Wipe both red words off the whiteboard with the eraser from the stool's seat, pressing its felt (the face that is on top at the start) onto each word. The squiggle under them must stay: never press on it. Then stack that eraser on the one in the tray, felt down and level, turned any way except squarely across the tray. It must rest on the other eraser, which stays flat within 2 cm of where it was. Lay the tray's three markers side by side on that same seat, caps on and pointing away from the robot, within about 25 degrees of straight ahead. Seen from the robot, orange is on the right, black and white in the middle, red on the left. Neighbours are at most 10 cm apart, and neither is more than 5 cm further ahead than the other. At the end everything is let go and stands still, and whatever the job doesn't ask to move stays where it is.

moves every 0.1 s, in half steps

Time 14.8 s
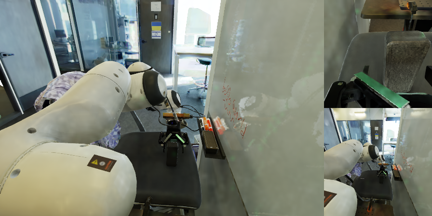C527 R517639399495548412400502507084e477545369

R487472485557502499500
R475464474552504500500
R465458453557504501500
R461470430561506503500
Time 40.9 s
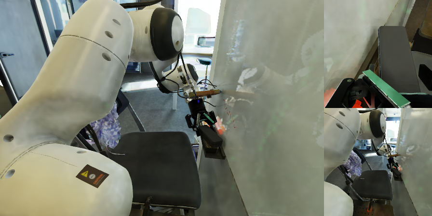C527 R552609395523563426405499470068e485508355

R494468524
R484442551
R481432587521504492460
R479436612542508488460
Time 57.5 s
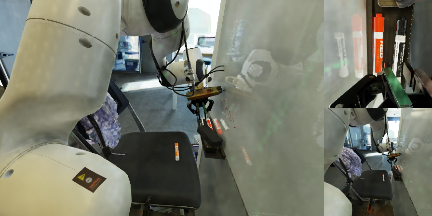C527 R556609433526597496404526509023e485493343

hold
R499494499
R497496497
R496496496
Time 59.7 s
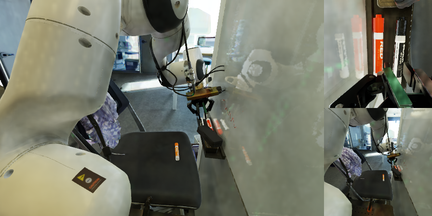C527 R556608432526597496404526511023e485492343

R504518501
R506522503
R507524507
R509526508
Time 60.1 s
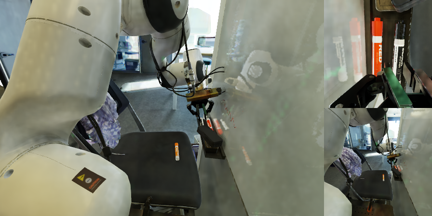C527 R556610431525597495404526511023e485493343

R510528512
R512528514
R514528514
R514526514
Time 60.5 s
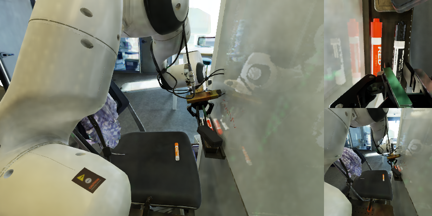C527 R556612431525597495404526511023e485493344

R516524515
R516524515
R516522515
R517522517
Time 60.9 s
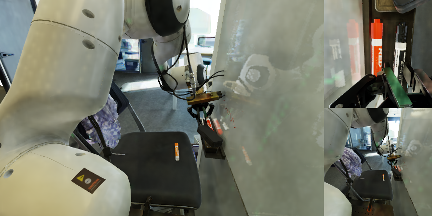C527 R556614431525597495404526511023e486494344

R519522515
R517522517
R516522515
R515522517
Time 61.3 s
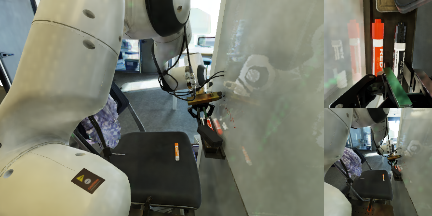C527 R557614430525597495404526511023e486494344

R515520517
R513518518
R512516520
R510514518
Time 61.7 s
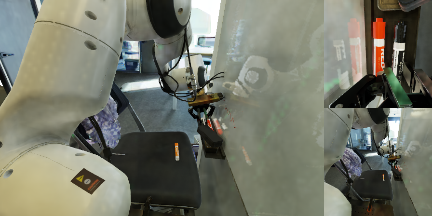C527 R558615431526597496404526511023e487495345

R507512515
R504506510
R503500506
hold
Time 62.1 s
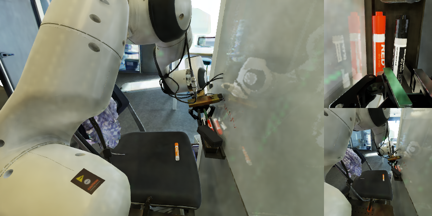C527 R559617433526596497404527511023e487497346

hold
hold
R499496499
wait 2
R498498496
R498498496
R498498496
R498498496
R498498496
R498498496
R498498496
R498498496
R498498496
R498498496499500501477
R498498496499500501477
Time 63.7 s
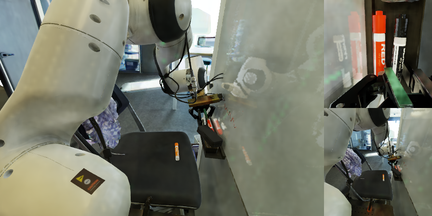C527 R559617433526596497404526511019e487497346

R498498496499500501480
R497498497499500501483
R496498499500500500483
R497498500500500500483
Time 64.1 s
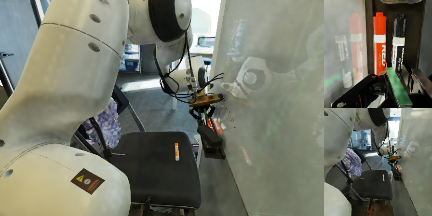C527 R559616432526597496404526511017e487497346

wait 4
R494472503
R490444504
R470420508503514503490
R454408511507528507490
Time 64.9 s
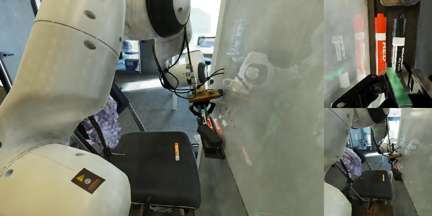C527 R557610433525597496404525514017e486494344

R424428508514564511490
R401456502520594514490
R396490490520614511490
R403516477517624508490
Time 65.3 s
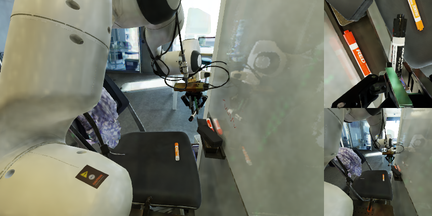C527 R544602434516599496418516554017e481489341

R414530465513630507490
R421534461513632507490
R427534458511632505490
R428534459513632504490
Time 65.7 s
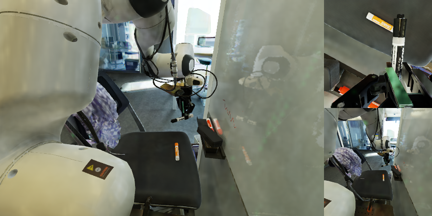C527 R531607429508599493467509594017e476487340

R431534462513632504490
R434536465514630502490
R440540468513630501490
R445544467511628500490
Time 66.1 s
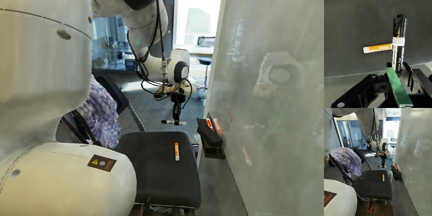C527 R520613425501600495530505595017e472484338

R451550470511626500490
R457556473510624498490
R467564477508620497490
R475572479506618497490
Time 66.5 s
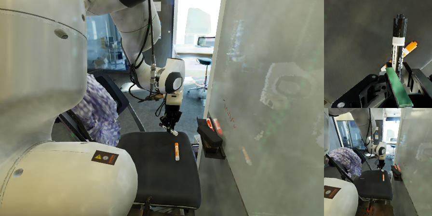C527 R512621420497600498579503562017e469484339

R485582483504618496490
R493592487501616493490
R501602493500600492490
R504608498500582492490
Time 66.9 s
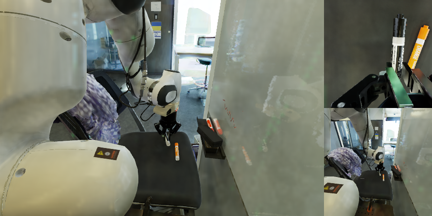C527 R508632417496600499599504513017e466488343

R510606504500554492490
R516602507501532493490
R517590514501518493490
R516580521503510494490
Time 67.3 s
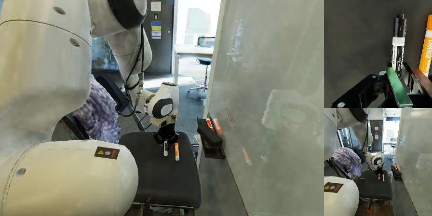C527 R507646415498600498600502497017e465494350

R518564525504508496490
R518554525504506496490
R519536524504504496490
R518524522504504496490
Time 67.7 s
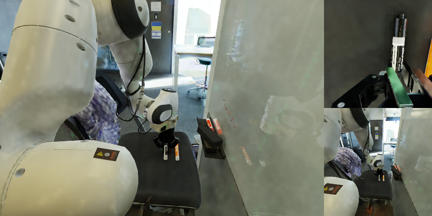C527 R508652415499600498600501496017e466499354

R516516521506504497490
R516512521506504497490
R515512519504504498490
R515512519
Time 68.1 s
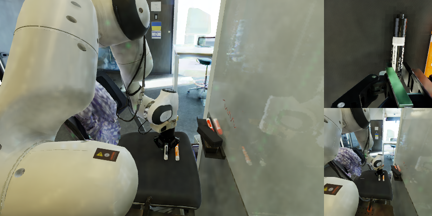C527 R508652416499600499600501495017e466499354

R513512515
R509512511
R503508506
R500504503
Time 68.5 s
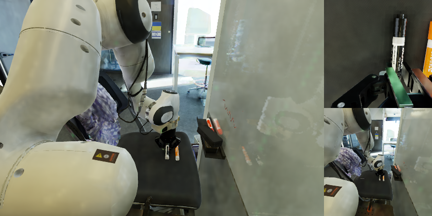C527 R510653417499600500600501495017e467501355

hold
hold
hold
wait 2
R499500499500500500514
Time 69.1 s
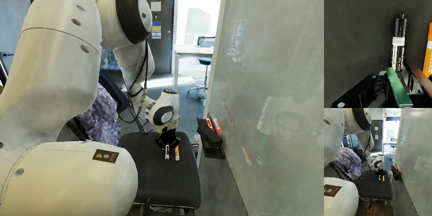C527 R510654418499600500600501494017e467501355

R499500499500500500514
R499500499500500500514
R499500499500500500507
hold
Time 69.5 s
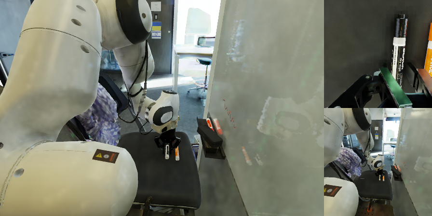C527 R509654418499600500600501494031e467501355

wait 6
R501452499499490499493
R503408500499482499493
R510374501496444496494
R508352497493408496500
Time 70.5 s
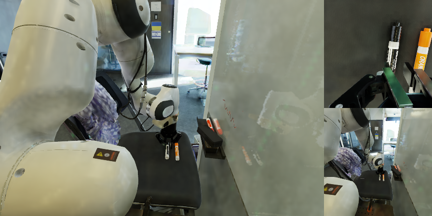C527 R511645421502600501600498508024e466497352

R510352490489382495500
R511360483487372493500
R516372480484366493500
R524384478483364495500
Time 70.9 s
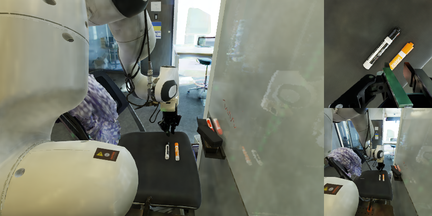C527 R514626424507600500576495565024e467487343

R538394481480362495500
R549402486479362493500
R562410496476362494500
R572418502473362491500
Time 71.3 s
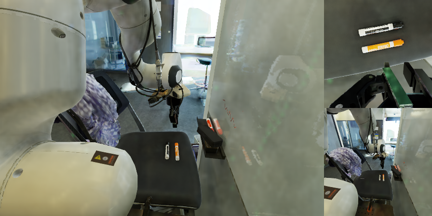C527 R519614424511599499526498596024e469483337

R582426506470362491500
R591434509469364489500
R598442510466366487500
R602448512464368485500
